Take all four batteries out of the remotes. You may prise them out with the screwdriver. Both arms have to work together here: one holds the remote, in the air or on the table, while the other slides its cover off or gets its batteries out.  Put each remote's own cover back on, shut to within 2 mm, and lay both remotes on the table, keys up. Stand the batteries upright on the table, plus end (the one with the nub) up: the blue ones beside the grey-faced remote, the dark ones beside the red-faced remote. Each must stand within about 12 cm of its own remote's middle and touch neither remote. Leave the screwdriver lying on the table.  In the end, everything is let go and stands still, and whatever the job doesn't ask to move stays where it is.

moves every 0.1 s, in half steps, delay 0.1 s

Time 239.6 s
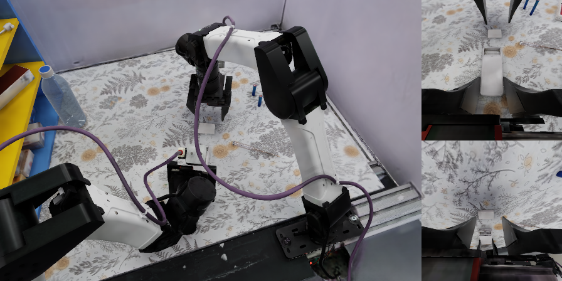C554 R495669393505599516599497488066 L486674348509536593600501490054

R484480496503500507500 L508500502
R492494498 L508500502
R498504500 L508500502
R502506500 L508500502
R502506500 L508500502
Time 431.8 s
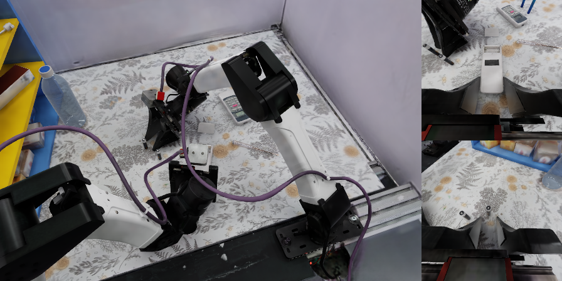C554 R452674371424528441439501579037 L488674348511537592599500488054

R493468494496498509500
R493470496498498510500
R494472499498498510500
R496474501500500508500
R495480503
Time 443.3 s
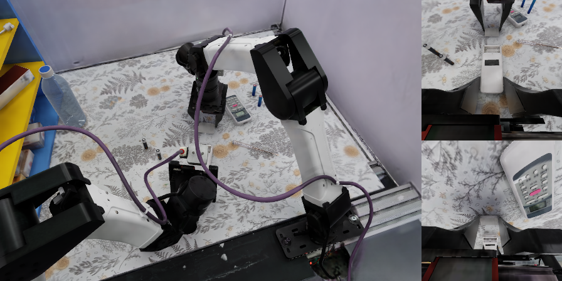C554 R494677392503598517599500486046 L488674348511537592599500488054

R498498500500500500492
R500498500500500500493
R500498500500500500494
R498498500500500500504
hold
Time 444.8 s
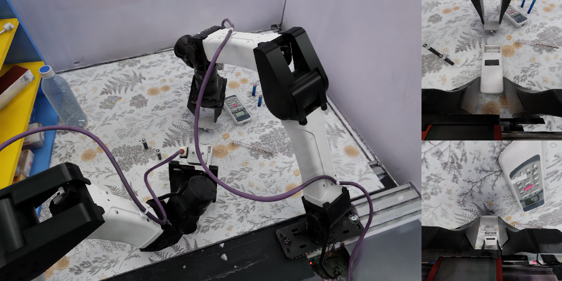C554 R494670391503599515599499485046 L488674348511537592599500488054

R486474419484496509500
R485482412482494508500
R486486419482496508500
R486484433486496507500
R492492455490498506500
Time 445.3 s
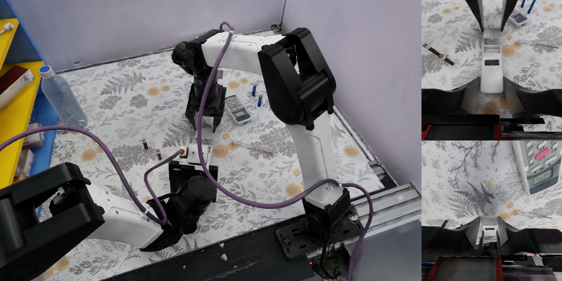C554 R492670379501600506599500487046 L488674348511537592599500488054

R495498470495498505500
R496504481497498505500
R494506488
R491504494501498506500
R489504495503498507500
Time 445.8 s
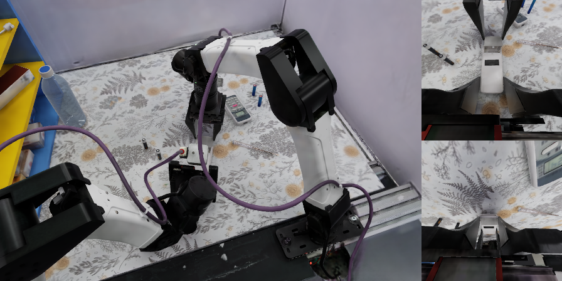C554 R492672376501600503599500487046 L488674348511537592599500488054

R491508496501498506500
R491510494
R491506494
R493502494
R494500492
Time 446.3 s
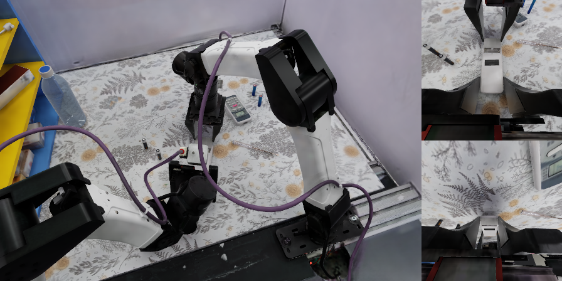C554 R492674377499600504599501486046 L488674348511537592599500488054

R495500493
R495500493
R495500493
R495500493
R497498493
R497496495
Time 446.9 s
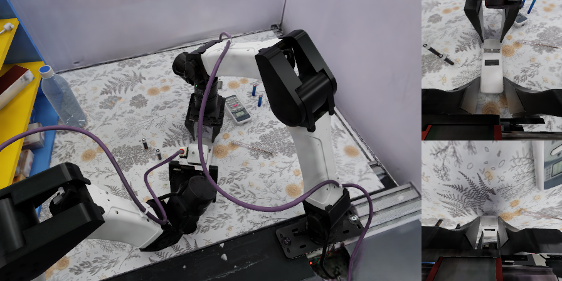C554 R492674376499600503599502486046 L488674348511537592599500488054

R498496498
R498496500
R500494502
R500494502
R500494502
R500496502
R500496502
R500496502
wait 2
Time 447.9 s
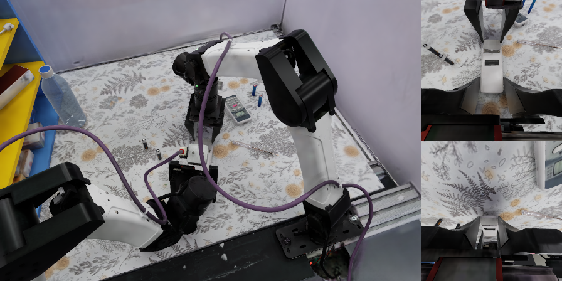C554 R491674376498600503599502486046 L487674348511537592599500488054

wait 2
R500504500
R502508498500498498500
R503512497
R503518497501498496500
R503516497
R502514498
R504512499
R504512501
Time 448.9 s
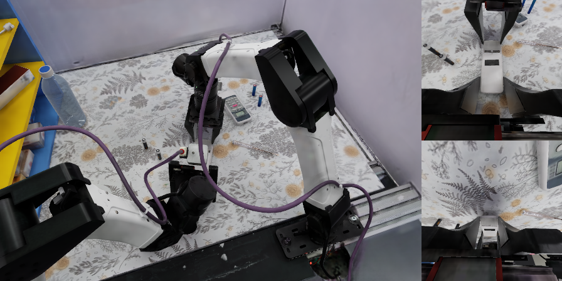C554 R491675375498600503599502487046 L487674348511537592599500488054

R504512499
R504512501
R504510501
R504508501
R506508501
R506508501
R506508499
R506508499
R506508499
R506508499
R504508499
R504506499
R504506499
R504506499
R502506498
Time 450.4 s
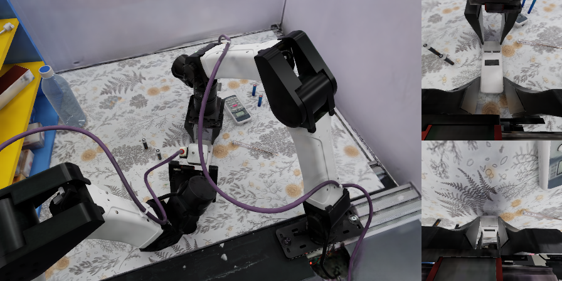C554 R491675375499600504599502488046 L487674348511537592599500488054

R502506498
R502506498
R502506498
R502506498
R500504498
R500504498
R500504498
R500504500
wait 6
R500502500498500498525
R500504500498500498525
R498500500500500500520
R492484500
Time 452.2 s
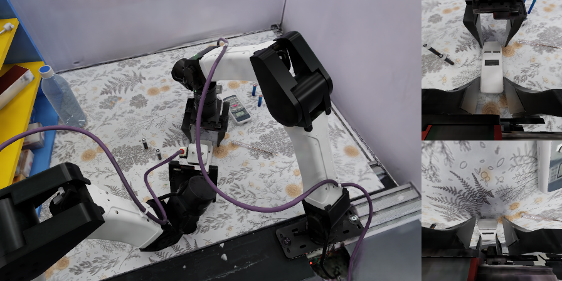C554 R493678375502600503599498488069 L487674348511537592599500488054

R493486503501500506500
R493486503501500506500
R491486502501500506500
R490486500501500506500
R490486500501500506500
R492486500501500506500
R492486500
R492486500
R492486500
R492486500
R494486501
R494488501
R495488503
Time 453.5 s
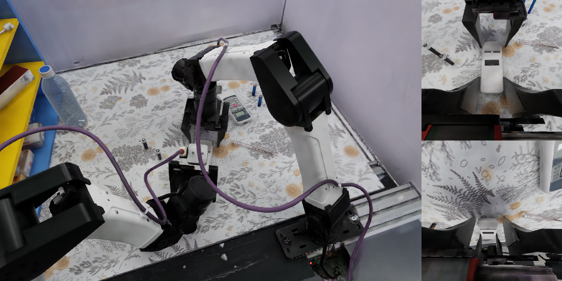C554 R492677375501600502599499488069 L487674348511537592599500488054

R495490503
R497494503
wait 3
R500498510498502500500
R502498519496502501500
R501496523494502501500
